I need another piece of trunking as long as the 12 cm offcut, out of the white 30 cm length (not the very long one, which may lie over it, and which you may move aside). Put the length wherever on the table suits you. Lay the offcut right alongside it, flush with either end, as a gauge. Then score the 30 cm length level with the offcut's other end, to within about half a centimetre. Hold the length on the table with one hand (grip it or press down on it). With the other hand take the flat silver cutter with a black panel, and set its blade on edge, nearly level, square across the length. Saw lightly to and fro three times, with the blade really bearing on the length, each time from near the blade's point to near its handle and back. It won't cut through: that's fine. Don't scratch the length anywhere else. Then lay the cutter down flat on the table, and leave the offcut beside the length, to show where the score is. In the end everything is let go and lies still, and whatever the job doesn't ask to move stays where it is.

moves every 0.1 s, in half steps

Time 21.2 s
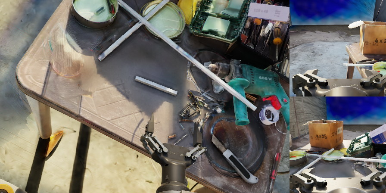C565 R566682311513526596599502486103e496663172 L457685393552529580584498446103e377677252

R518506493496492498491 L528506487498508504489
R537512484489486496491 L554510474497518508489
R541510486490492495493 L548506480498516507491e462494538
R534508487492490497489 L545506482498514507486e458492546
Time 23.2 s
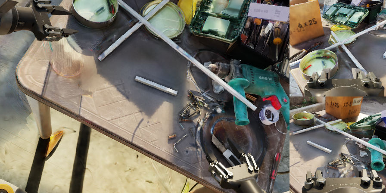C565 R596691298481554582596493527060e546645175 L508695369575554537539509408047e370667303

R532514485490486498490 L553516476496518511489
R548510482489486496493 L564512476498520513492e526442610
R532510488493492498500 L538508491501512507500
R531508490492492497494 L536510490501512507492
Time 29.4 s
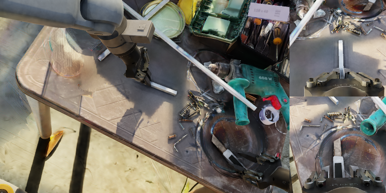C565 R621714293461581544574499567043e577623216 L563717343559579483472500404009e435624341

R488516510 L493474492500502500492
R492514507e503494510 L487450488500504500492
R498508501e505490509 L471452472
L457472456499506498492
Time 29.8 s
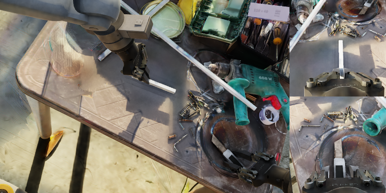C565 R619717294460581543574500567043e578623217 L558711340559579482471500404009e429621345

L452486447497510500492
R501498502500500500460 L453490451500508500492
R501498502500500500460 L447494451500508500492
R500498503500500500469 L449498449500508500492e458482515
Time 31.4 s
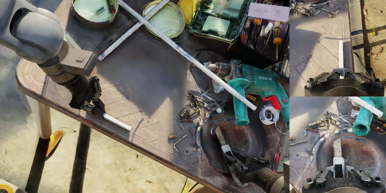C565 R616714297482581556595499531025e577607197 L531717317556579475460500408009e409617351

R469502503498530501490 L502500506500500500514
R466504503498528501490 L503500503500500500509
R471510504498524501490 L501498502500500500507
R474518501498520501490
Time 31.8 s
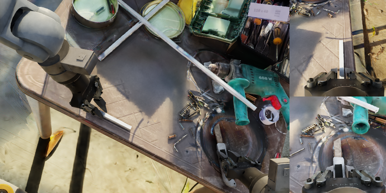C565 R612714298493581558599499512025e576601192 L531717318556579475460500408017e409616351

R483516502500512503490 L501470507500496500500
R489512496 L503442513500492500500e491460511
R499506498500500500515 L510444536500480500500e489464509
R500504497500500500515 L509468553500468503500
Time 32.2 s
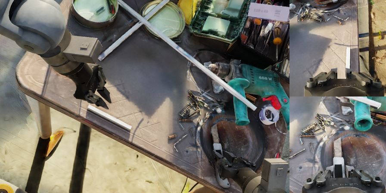C565 R610716298496581559600500507030e576601192 L533709324558579482471499404017e408611352

R499502498500500500514 L504490563500464506500
R499502498500500500505 L508494562498464504500
R497502500514500501500 L511498565498464504500e510490502
R498500501530500501500 L510500570498462504500e517482501
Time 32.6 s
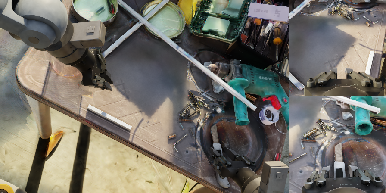C565 R610715300495575566600500508039e576601192 L534708336558581496498497400017e407612352

R502508487531502502500 L511496575501464504500
R504508489531502502500 L509498572501464504500
R501510492532502504500 L510500570501464504506
R499512493532502504500 L509500569498462504506e530488498
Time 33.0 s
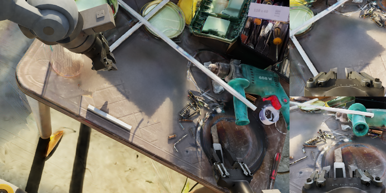C565 R610715299494556583600500507039e576605192 L536708350554583511524497403020e410613352

R503510492533502501500 L510500570498462504507e536482498
R503508492533502501500 L510496579502464506500
R503514492517502501500 L510498576501462504500
R506518492e489530494 L513498573500462503500
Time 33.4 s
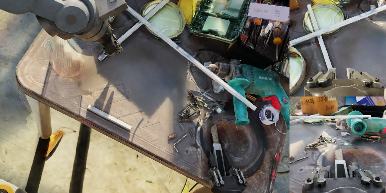C565 R609717299494541591600500506039e574614193 L538707363548585523546498411025e417612351

R506504498e492516491 L508502543500478503500
R499504496 L511502538501480502500e532492494
R497504497 L514506541500476503500e539494490
R499504498 L517502544501478502500
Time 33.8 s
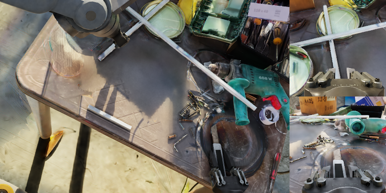C565 R611717299495541591600500506039e573615192 L541708372541586531562498422025e424612349

R499504498 L507500533501486502500
L507504523500488503500
L511504519498488501500
L513504518500488500500
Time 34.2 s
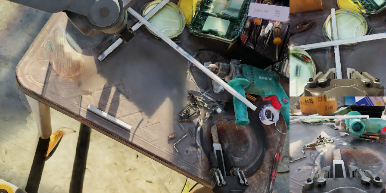C565 R611717299495541591600500506039e573616191 L543708376537586534569499427025e429614347

L506504519501490502500
Re493510492 L509504513501492502500
Re492512491 L507502515500490500500
L507504515498490501500
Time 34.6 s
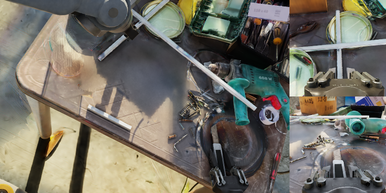C565 R611717299495541591600500506039e573617190 L545709378535586536572500431025e432615346

L505502515498492501500
L502500509
L498502504
hold
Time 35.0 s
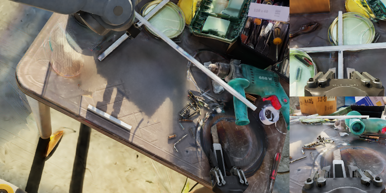C565 R611717299495541591600500506039e573617191 L545709380533587537575500433025e434615345

hold
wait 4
R497500497 L501512502
R497500497 L503524503498502501500
R500500497 L501528502
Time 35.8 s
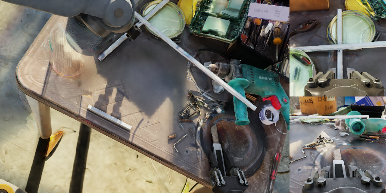C565 R610717299495541591600500506040e573616190 L546711380533587536574499433025e435616344

L500524503
L500518500
L500514500
L500506500
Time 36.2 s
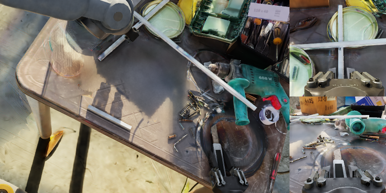C565 R610717299495541591600500506040e572616190 L546715380533587536574500433025e436618343

Re495508494
R500500500500500500460e495508494 L502500499500500500475
R500500500501500502460 L502500499500500500475
R497500500500500500472 L500500500500500500485
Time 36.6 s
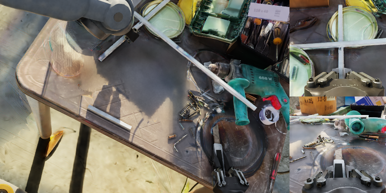C565 R611717298495541591600500506027e572617190 L546715380533587536574500433011e436618343

R498500501500500500474 L498502501500500500490
R497500500500500500474 L500500500500500500490
R497500500500498500474 L500500500500500500490
R496478498 L497498497
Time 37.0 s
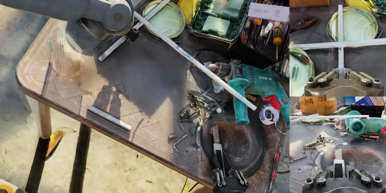C565 R610716298494541591600500506027e572616189 L546715380533587536574500433011e436618343

R496458495 L496496495
R493436495503504510490 L488496486
R485426495507506520490 L482496476
R461440489507506523490 L474498464498502501490
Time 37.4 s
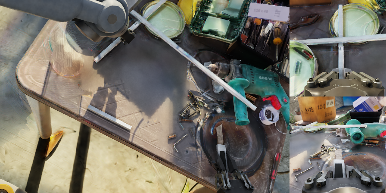C565 R607706295494539592599510503027e574605188 L542715378532587537575500434011e433618345

R450452485505506522490 L471498454497502503490
R435472482505504525490 L467496449497502503490
R435480482505504525490 L464494446496502501490
R433488481507506526490 L460492442494502502490
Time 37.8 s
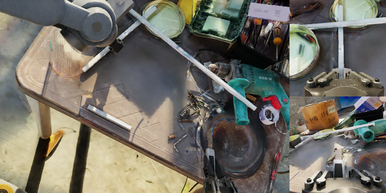C565 R595702291491535593596528499027e575596188 L534715369530589534575500434011e426618347

R435490482505506525490 L459490440495502504490e460514508
R433492481505506525490 L461492439e457520505
R436488481507506523490 L460498435
R436490481507506523490 L458498436
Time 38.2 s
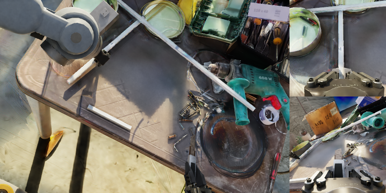C565 R582701286489530595589545495027e575594188 L525714358529590533575501434011e418620348

R437492483505506525490 L458496439
R437492483505506525490 L468490451497516500490
R437490483505506525490 L479484463497530500490e455492509
R436492487507506526490 L485480476502536499490e457482511
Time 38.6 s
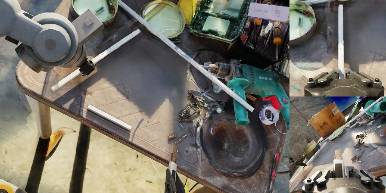C565 R570701281489526596580559493027e575594188 L519713351532590530568500426011e410620350

R434494491508506525490 L487484472500536500490
R435496495507508523490 L487488469500536500490
R435496498505508525490 L485490473500536500490
R434496506507506526490 L483496467500538500490e479446513
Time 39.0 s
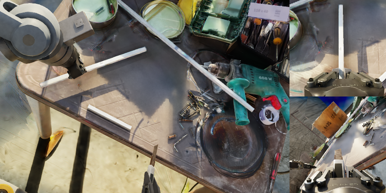C565 R554701279489520597566575492027e574599186 L516711344539590519543500410012e403614352

R435498511507506526490e482536470 L485496471500536500490e489436512
R436498515505508525490e476540466 L483494475500536500490
R438500517505508525490 L482496473500536500490
R436498521505508525490 L482498470500536500490e500446506
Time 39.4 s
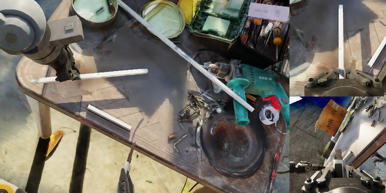C565 R540703281490516598550586491027e569608180 L513711339543590507518499402012e400604354

R440498522505508525490 L484498469500536500490e511436506
R437498522507506526490 L485496476503536500490
R439498524508508525490e457556463 L484498472501536502490
R440500522507508523490e450556461 L484498469498536501490e518446500
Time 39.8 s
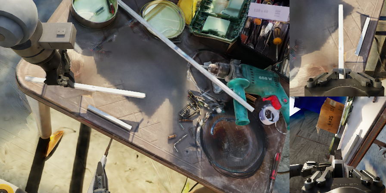C565 R526704284492511599533594492027e562619174 L510710332544590496492499400012e402595354

R443500520505508525490 L485498473500536500490e524438498
R446500523505508525490 L483496480503536500490
R441500527505508525490 L482498479501534502490
R450504540507508523490e442562481 L483506475500528500490
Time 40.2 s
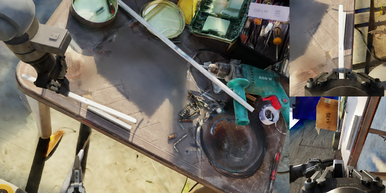C565 R515705287495508600516598493027e554628170 L506710327541590486469499405012e405586354

R461506547507508523490e440562486 L485514473500522500490e521480497
R488504532505506512490 L487512482500512500490e520482496
R502504533504504507490 L496514498
R507508539502504509490 L500522503
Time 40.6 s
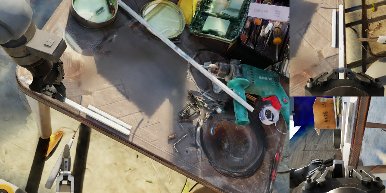C565 R508707294497505600504600496027e546638168 L504713324540590482460500408012e408584354

R505504540502504509490 L503524503
R508504530502504506490 L502518506
R511502525 L502510506
R513502521 L501506502
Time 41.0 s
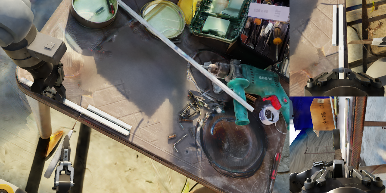C565 R508709300499504600498600496027e543643170 L505716325540590482460500408012e409587354

R513500521
R513500521 L500502500
R511500519
R513500518 L501504502
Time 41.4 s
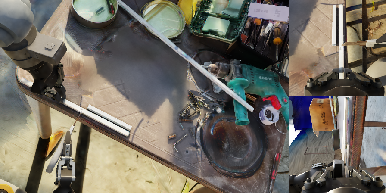C565 R508709302499504600498600496027e543644171 L505717324540590482460500409012e409587354

R512500514
R511498509e493504498
R508496506
R511496504
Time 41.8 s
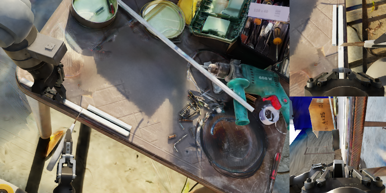C565 R508710304499503600498600497027e542645172 L505717325540590482460500409012e410587354

R508496503
R510496505
R508496503
R505498503
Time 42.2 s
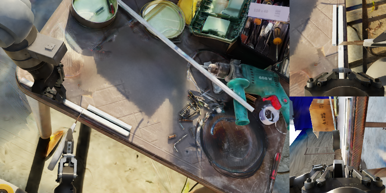C565 R509709304499503600498600497027e542645171 L505717325540590482460500409011e410587354

R503498500
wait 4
R502502499 L498500501
R502504499 L497500505
R502506499 L497500508
R502508499 L496500511
R500506500 L498502510
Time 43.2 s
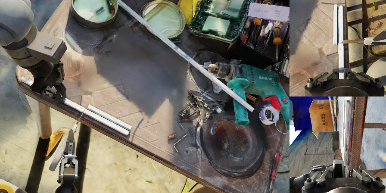C565 R510710304500503600499600497027e542645172 L505717326541590482459500409011e409587354

R498504501 L498502507
R498504501 L497504503
R498504501 L497506503
L497506503
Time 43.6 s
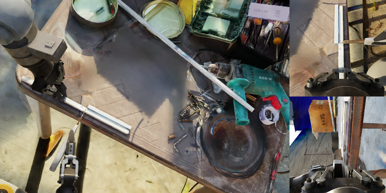C565 R510711304500503600499600497027e541646172 L505717326541589482459500409011e409587354

L496506501
R496500501 L496506501
R496500501 L496506501
L496506501
L496506501
L496506501
L496506501
R500502500 L496506501
R502504499 L496506501
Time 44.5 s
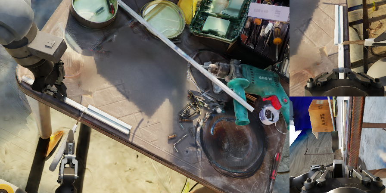C565 R510711304500503600499600497027e541646172 L505717326541589482459500409011e409587354

R502506499 L496506501
R500506500 L496506501
R500504500 L496506501
R500504500 L496506501
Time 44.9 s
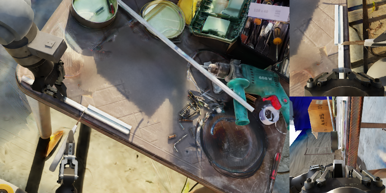C565 R510712304500503600499600497027e541646172 L505717326541589482459500409011e409587354

R500506500 L496506501
R500506500 L496506501
R500508497 L496506501
R500510497 L496506501
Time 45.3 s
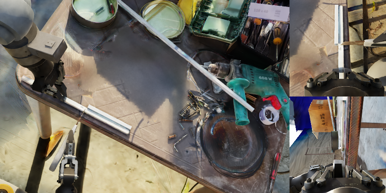C565 R510712304500502600499600498027e540647172 L505717326541589482459500409011e409587354

R500510497 L496506501
R500512497 L496506501
R500500500500500500490 L496506501
L496506501
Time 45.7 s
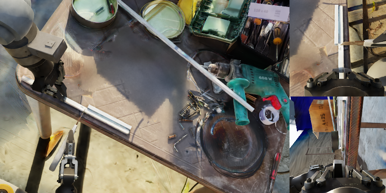C565 R510712304500502600499600498027e540647172 L505717326541589482459500409011e409587354

L496506501
L496506501
L496506501
R502502499497500500490 L496506501
R504504505 L496506501
R505504509 L496506501
R507504515 L496506501
